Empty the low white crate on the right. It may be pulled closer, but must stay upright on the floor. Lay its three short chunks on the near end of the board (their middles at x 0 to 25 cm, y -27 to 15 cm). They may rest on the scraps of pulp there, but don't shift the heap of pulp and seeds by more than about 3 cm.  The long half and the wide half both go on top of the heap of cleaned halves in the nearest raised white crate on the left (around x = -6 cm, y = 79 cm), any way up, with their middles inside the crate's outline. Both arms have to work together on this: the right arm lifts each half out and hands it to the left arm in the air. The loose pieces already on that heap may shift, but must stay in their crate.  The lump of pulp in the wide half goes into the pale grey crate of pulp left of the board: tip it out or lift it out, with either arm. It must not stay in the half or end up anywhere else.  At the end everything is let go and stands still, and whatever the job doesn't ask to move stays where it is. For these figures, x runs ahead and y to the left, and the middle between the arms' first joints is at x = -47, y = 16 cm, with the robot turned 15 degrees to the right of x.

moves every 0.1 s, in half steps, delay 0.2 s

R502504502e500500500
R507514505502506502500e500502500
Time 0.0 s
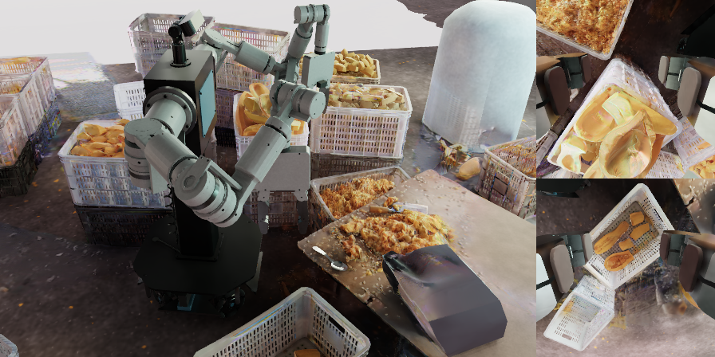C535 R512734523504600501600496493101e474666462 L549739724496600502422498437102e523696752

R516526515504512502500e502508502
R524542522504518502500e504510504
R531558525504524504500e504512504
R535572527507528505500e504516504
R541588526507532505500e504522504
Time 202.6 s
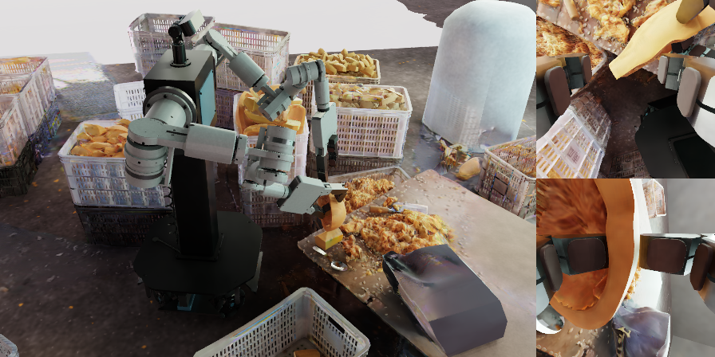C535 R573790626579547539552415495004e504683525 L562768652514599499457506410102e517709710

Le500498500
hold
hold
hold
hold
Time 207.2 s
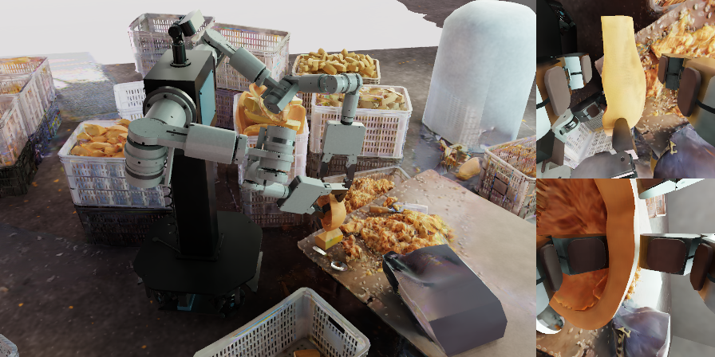C535 R573790626579547539552415495004e504683525 L567785647488599490599513507102e520700709

L496528498
L496528496e501506510
L496528496e501506510
L498528502
L496530498
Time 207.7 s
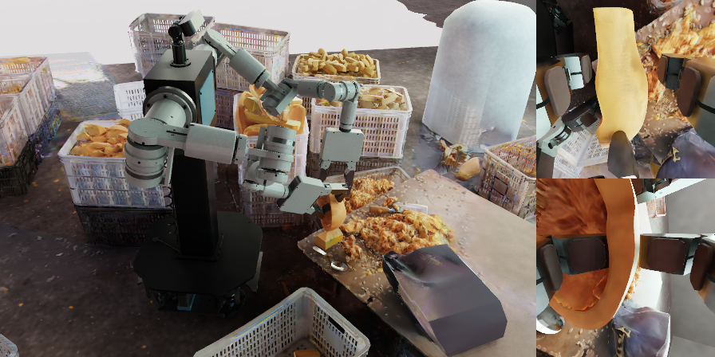C535 R573790626579547539552415495004e504683525 L566792646488599490599513506102e519704710

L496530498
L496530498
L496528498
L496528498
L496528496
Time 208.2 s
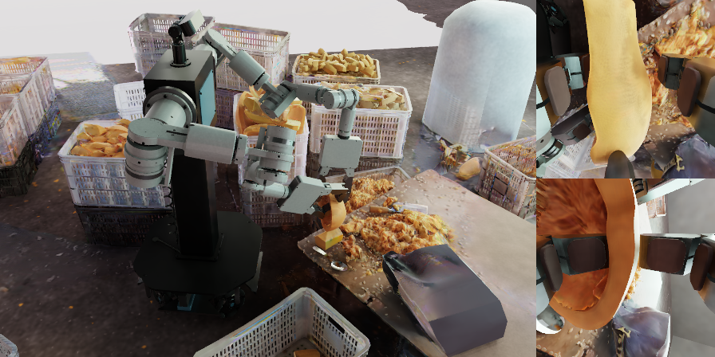C535 R573790626579547539552415495004e504683525 L565800646488599490599513507102e518707710

L494530499
L494530499
L496528498e503500506
L498522498e505496506
L500518502
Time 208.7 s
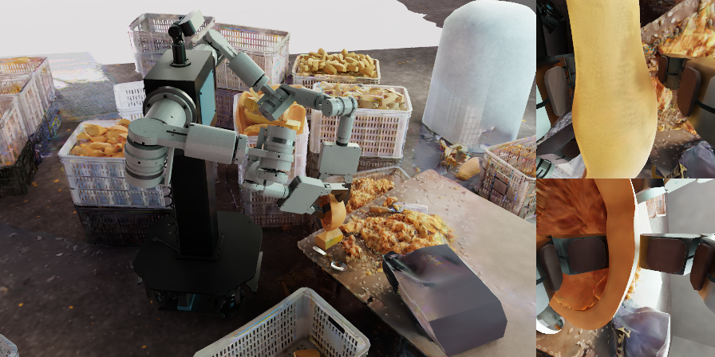C535 R573790626579546539552415495004e504683525 L564807645488599490599513506102e517710710

L498518498
L498516498
L496516498
L498510500
L498510500
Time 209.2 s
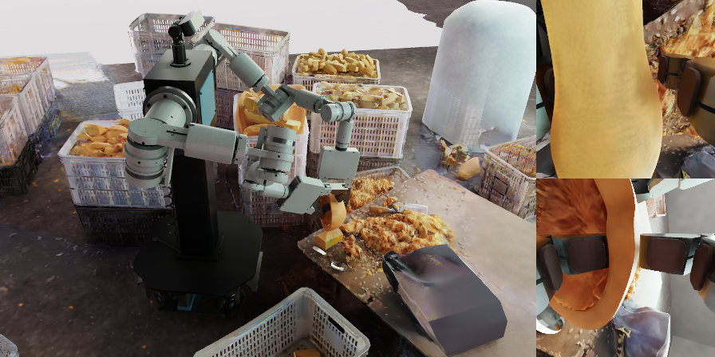C535 R573790626579546539552415495004e504683525 L563812645488599490599513507102e516711711

L498512498
L498512500
L498510500
L498508500
L500508500e504494502
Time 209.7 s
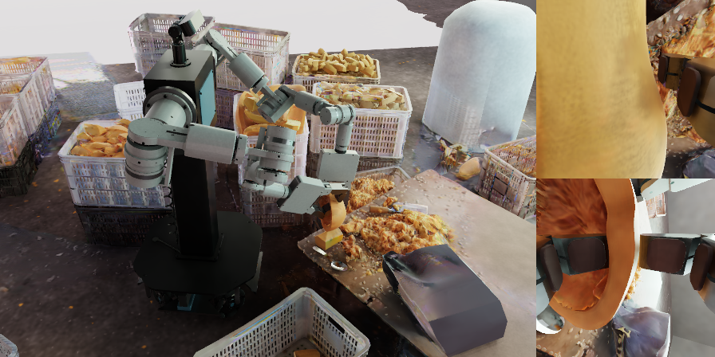C535 R573790626579546539552415495004e504683525 L563814645488599490599513507102e516712711

L500508500e504494502
L500506502
L500506498
L500506498
L498506500
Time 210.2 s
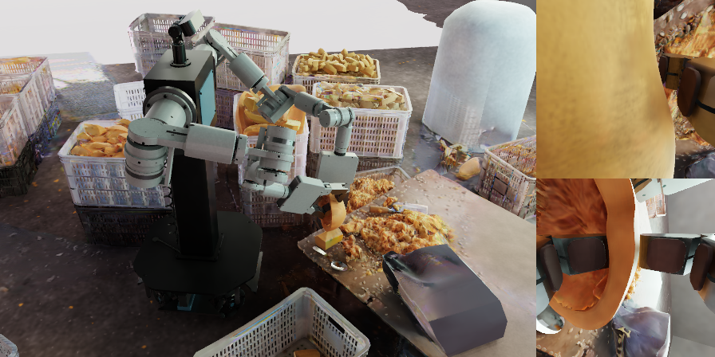C535 R573790626579546539552415495004e504683525 L563817644487599490599513507102e516712711

L498506500
L500504500
hold
L500504500
L500504500
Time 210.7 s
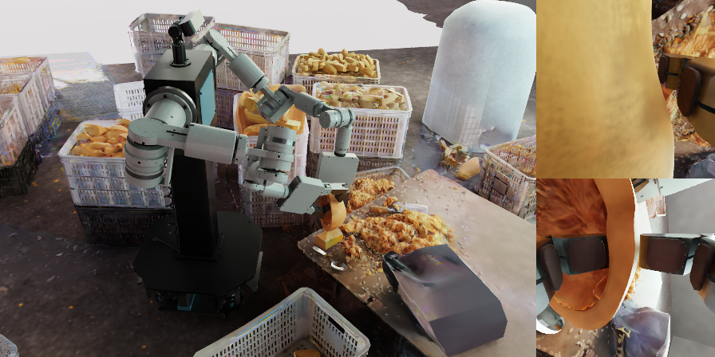C535 R573790626579546539552415495004e504683525 L563817644488599490599513507102e516712711

L498504500
L498506500
L500506500
L500504500
L498504500
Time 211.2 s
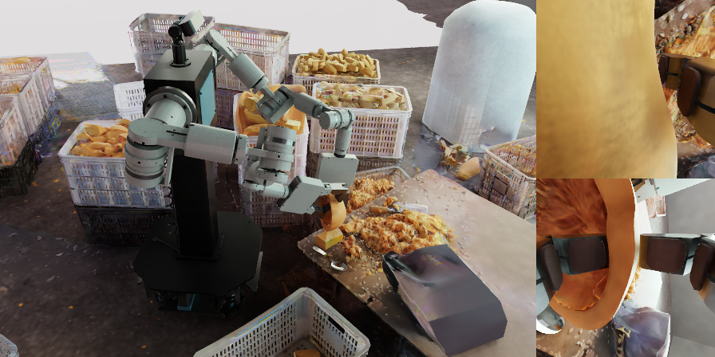C535 R573790626579546539552415495004e504683525 L563819644488599490599513507102e516712711

L500504498
hold
hold
hold
hold
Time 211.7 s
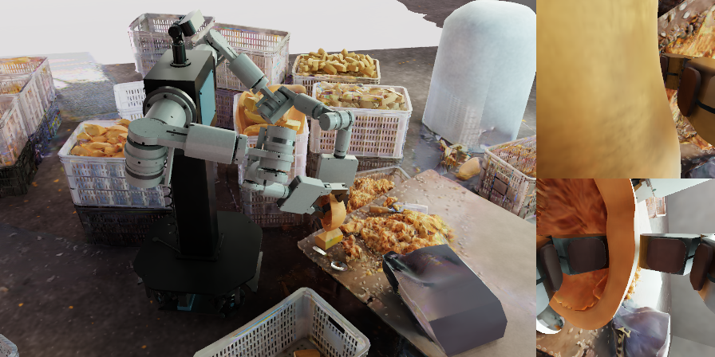C535 R573790626579546539552415495004e504683525 L562819644487599490599513507102e515713711

L500500500500500500471
L500502502502500500471
L500502500500500500476
L500502500500500500475
L498502500500500500496
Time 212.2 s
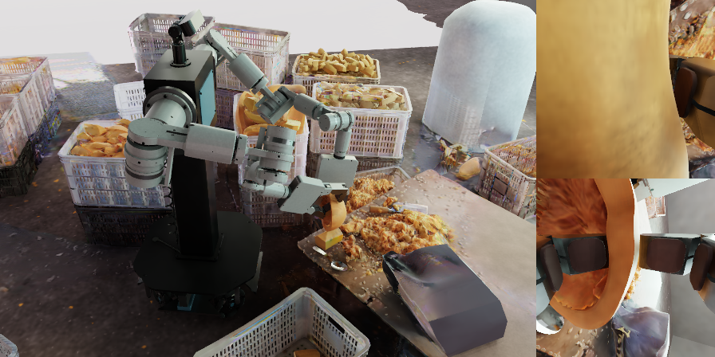C535 R573789627579546539552415494004e504683525 L562820645487599491599513507032e515713710

L500502500500500500478
L500500500500500500500
L500500500
L502500498500500500508
hold
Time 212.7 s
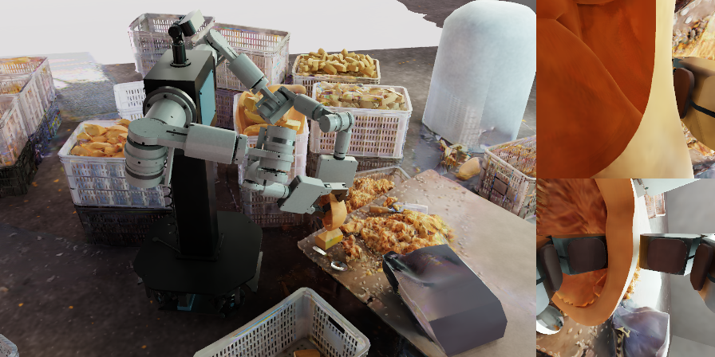C535 R573790626580546539552415495004e504683525 L561821646486599492599515507029e515713711

L500500500500500500483
L500500500500500500487
L502500500500502498505
hold
hold
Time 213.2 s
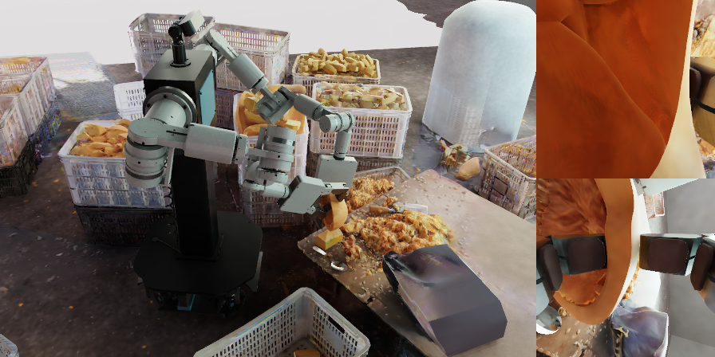C535 R574789626580546539551414495003e504683525 L561821646487599492599514507012e515713710

hold
L500500500500500500505
hold
hold
L500500500500500500500
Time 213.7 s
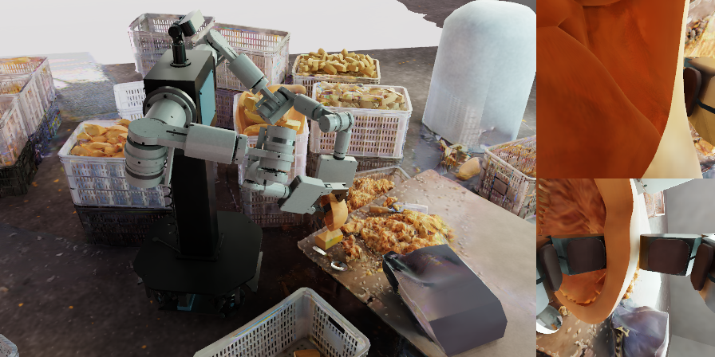C535 R573789626580546539552415495003e504683525 L561822647486599492599514507008e515713711

L500500500500500500505
L500502500500500500505
L500500500
hold
L500500500500500500490
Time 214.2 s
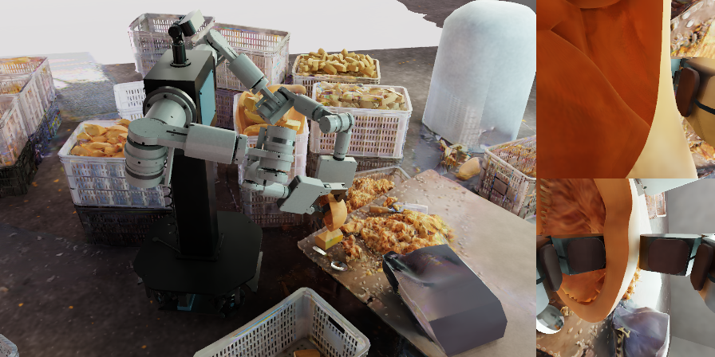C535 R573790627579547539552415496003e504683525 L561822647486599493599514507012e515713711

L500500500500500500493
hold
hold
hold
hold
L500502500
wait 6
R498500498500500500514
R494498497500500500506
R491494495500500500506
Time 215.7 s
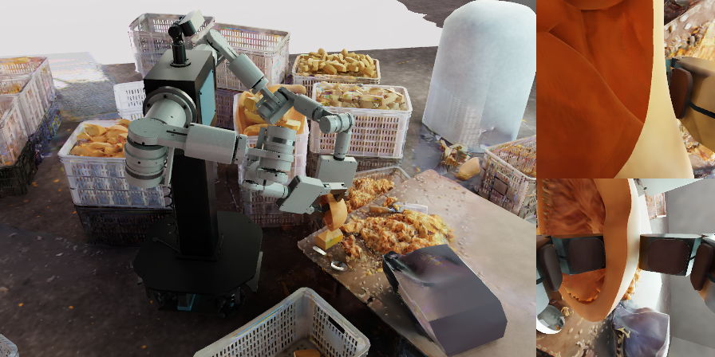C535 R572790627579547539552415496003e504683525 L562823648486599493599514508005e515713711

R487494495
R491494495
R491496495
R491496495496498498506
R490496497498498498508
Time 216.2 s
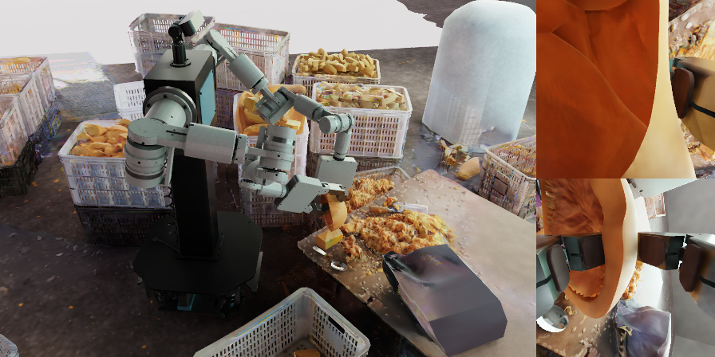C535 R571788626580546539553415493007e505682524 L561822646486599492599515506005e515713711

R492496497e499502488
R495498494
R494498497496496500509
R494496497496498498511
R496496496
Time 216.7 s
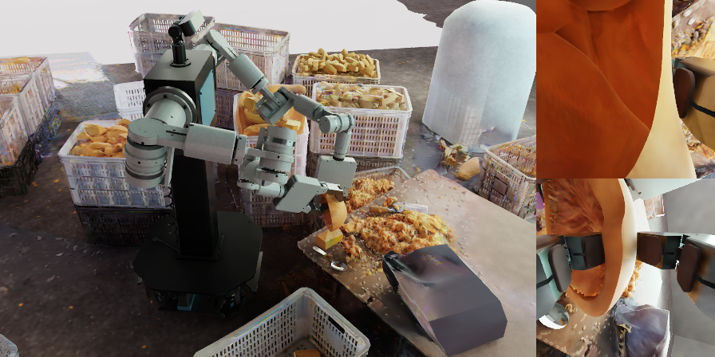C535 R569787625579546540553415493019e504682523 L561822646486599492599515507005e515713710

R494500499
R494498499496496498507
R494498497
R498498496496498498506
R496498498
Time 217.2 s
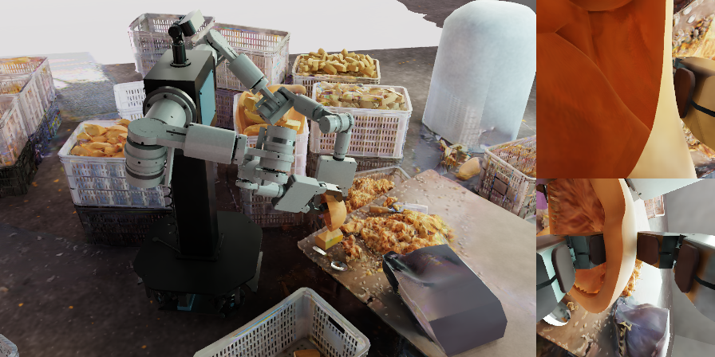C535 R568786624579546540553415494022e504681522 L561822646486599492599514506005e515713710

R496498498498498498506
R496500498498498498515
R496500498496498498521
R496498496496498498505
R496498496
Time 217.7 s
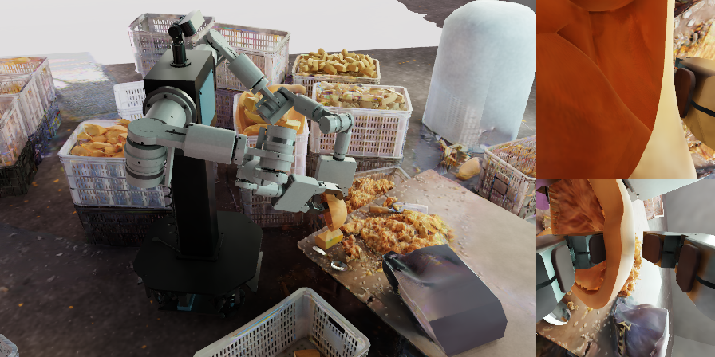C535 R567786624579546540553415493039e504681522 L561823647486599493599515508005e515713710

R496498498
R496498498
R498500498496498498505
R498500498496498498505e501490508
R498498498498498498507e501490508
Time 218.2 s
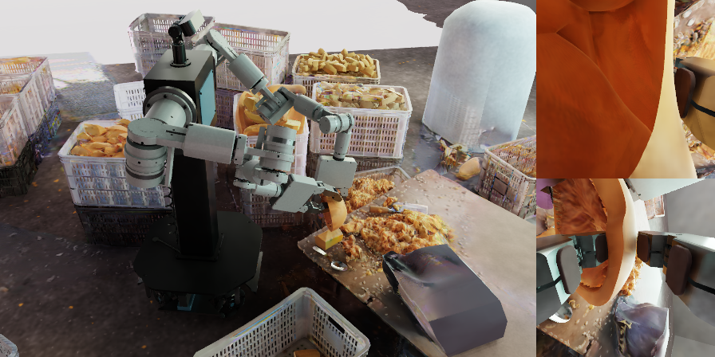C535 R566785623579546540553415494037e505681522 L561823647486599492599514507004e515713710

hold
hold
hold
hold
hold
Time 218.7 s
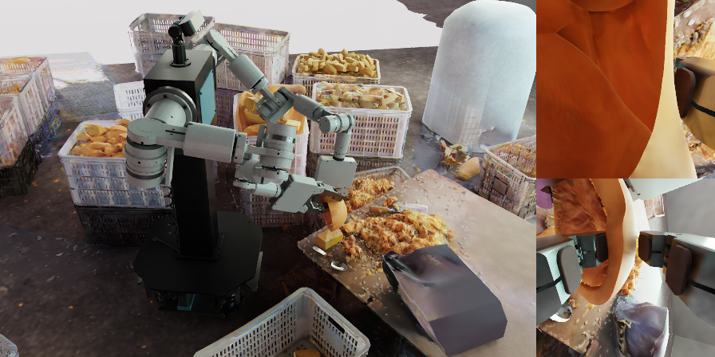C535 R566785623579546540552415494041e505679523 L561822646486599492599514507004e515713710

hold
hold
hold
hold
R498500500498500500516
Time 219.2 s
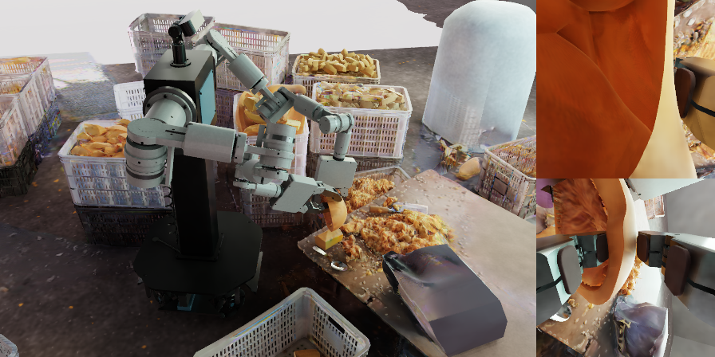C535 R566785623579546540552415494041e505679523 L561822646486599492599514507004e515713710

R496498498498500500517
R496496498
R496498498
hold
R498500498500500500514
R496498498500500500514
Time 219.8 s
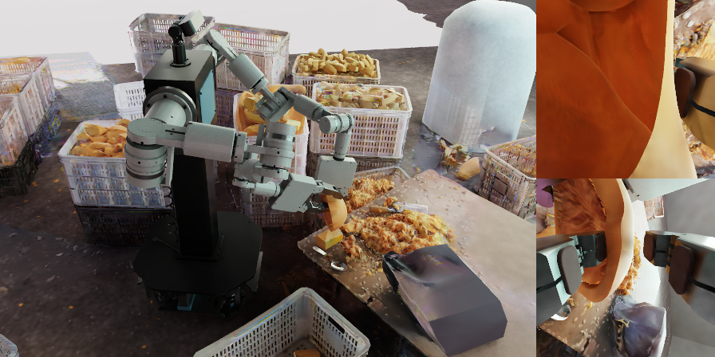C535 R565784623579546540552415495056e505679523 L561823647486599493599515507004e515713711

R496500498
R496498498
hold
hold
hold
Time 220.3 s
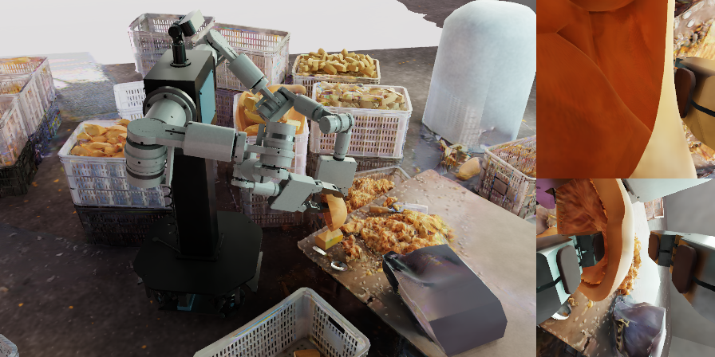C535 R564784623579546540552415495068e505679523 L561823647486599493599515507004e515713711

hold
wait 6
R489496495500500500506
R481490490500500500506
R477488488
R481488490
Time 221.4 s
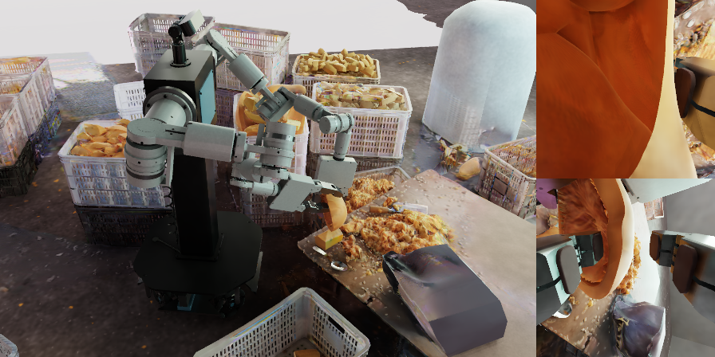C535 R562783622579546540552415495075e505678523 L561823647486599493599515507004e515713711

R483490494500500500515
R483490492500500500516
R483490492500500500505e501484508
R485490491e503482510
R485490495
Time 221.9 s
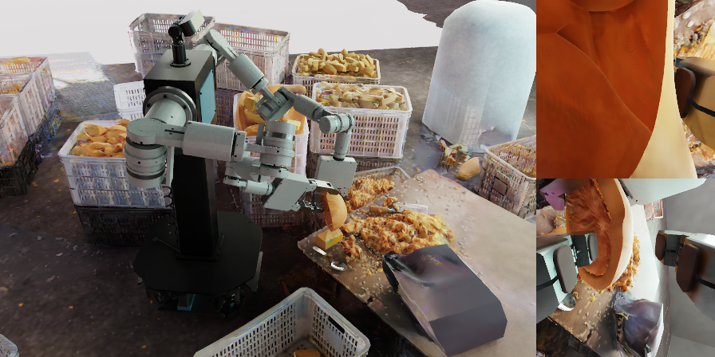C535 R558780618580546539552415495089e505677522 L561823647486599493599515507004e515713711

R485492495
R487494495
R490496497
R492496497
R494496497e502480518
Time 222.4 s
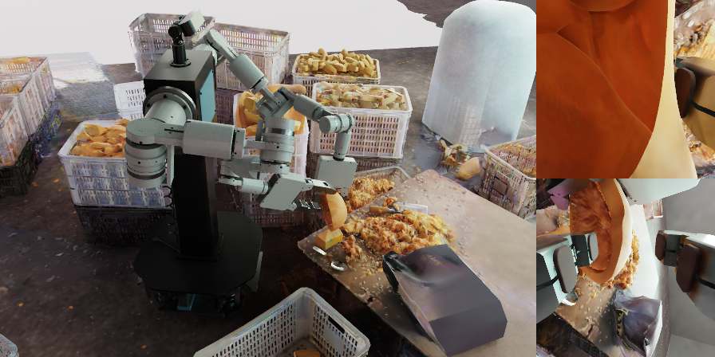C535 R554778618580546540552414495089e505674524 L561823647486599493599515507004e515713711

R494496497e504460542
R494494499
R492494501
R494496501
R494496501
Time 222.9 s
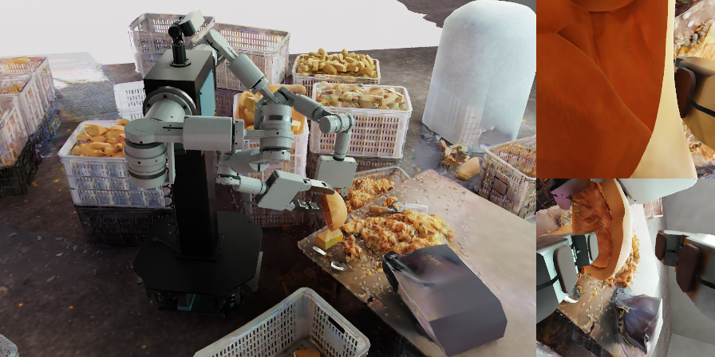C535 R553777616580546539552415495089e505667531 L561823647486599493599515507004e515713711

R494496499e493462553
R496496500
R496496500
R496496498e490472543
R496496500
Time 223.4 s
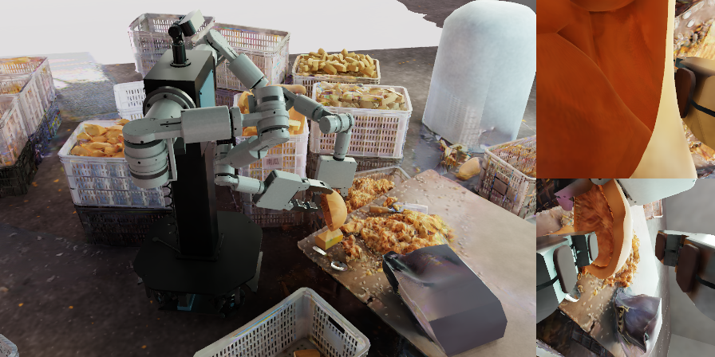C535 R551776616579546539552415495089e504659543 L561823647486599493599515507004e515713711

R496498500
R496498500
R496496500
R496496500
R500500502
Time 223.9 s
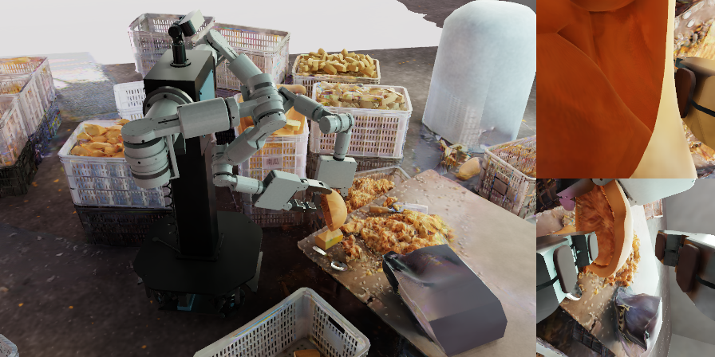C535 R550776615579546540552415495089e502655552 L561823647486599493599515507004e515713711

hold
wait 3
L500500504e500500500
L503502512502506498496e500502502
L508502523504512498496e500500500
L512504535506518497496e500500498
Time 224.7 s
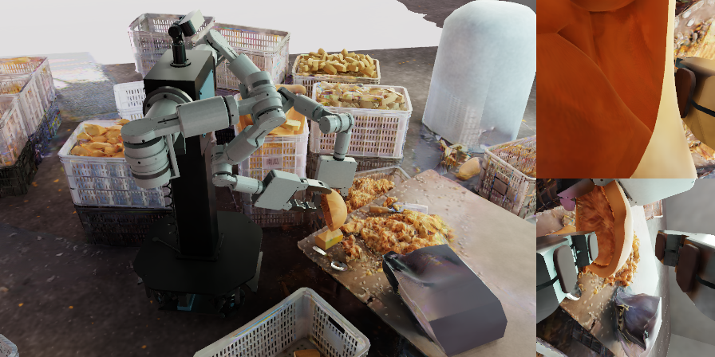C535 R550776615579546540552415495089e501654554 L561823647487599493599514506004e515714711

L515504545508524497496e500502502
L517502553510528495496e498504504
L518502562510530495496e499506508
L519500570512536497496e499506506
L522500580514538499496e498504502
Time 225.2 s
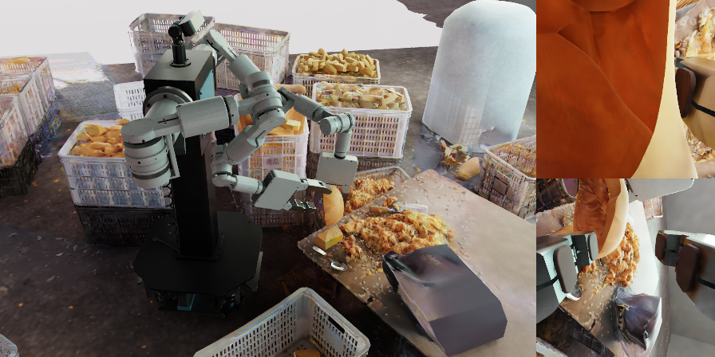C535 R550776615579546540552415495089e501654554 L565823660490599503598511483004e515714711

L522496582516540500496e498504502
L521492586516540502496e498504504
L519490587516542502496e499508508
L519486593519544504496e497508510
L518484595519542508496e499506506
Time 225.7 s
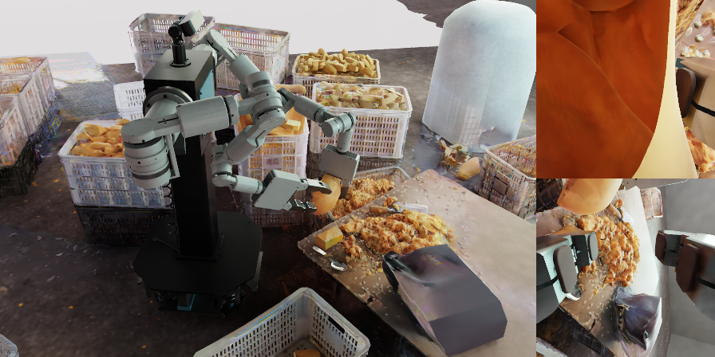C535 R550776615579546540552415495089e501654554 L572821683494598521584516448004e514715713

L513482589519540510496e499506506
L513478587519540510496e497508508
L511474587519540512496e497508508
L508472584520538514496e499506508
L506470580518534516496e499506506
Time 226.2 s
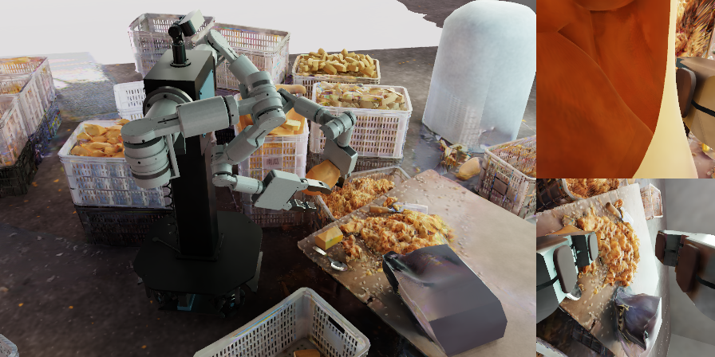C535 R550776615579546540552415495089e501654554 L576816708497592540555535424004e514717714

L503470574518530516496e498506504
L500474564516528515496e497506506
L502472558514526515496e497508508
L499476550512522515496e498504504
L498480542511518513496e498504504
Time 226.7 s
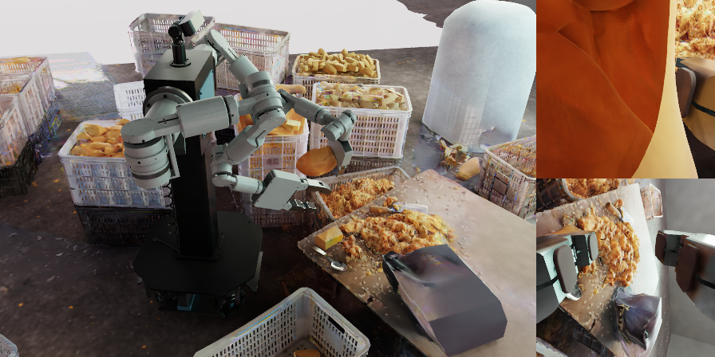C535 R550776615579546540552415495089e501654554 L577808727498584554525553419004e513718716

L499482532509514509496e498502504
L498486524505510508496e498502504
L499492514502504504496e500502500
L498498504e500500498
hold
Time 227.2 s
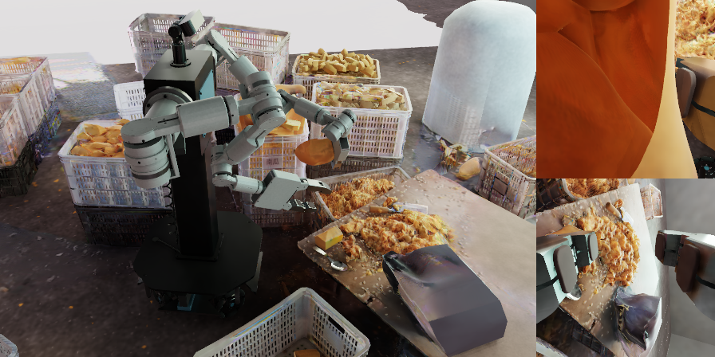C535 R550776615579546540552415495089e501654554 L577804735498580559512559420004e513719717

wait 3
L502502500e500500498
L506504501502496496496e498504498
L510506503501492488496e494510499
L517510504500488482496e488518501
L520516504502484478496e488518497
